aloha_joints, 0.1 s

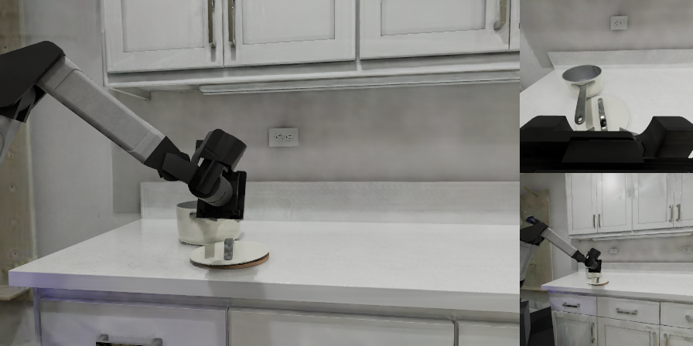R joints -18 112 72 8 -57 -26, 495 -17 124, 69 66 -28, 69 -73 -3, 47. Camera 77 -652 270, 63 78 -6, 78 -63 -1
[-0.307, 1.947, 1.251, 0.141, -1.003, -0.448, 0.64]

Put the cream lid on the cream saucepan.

[-0.307, 2.124, 1.355, 0.246, -1.200, -0.475, 0.63]
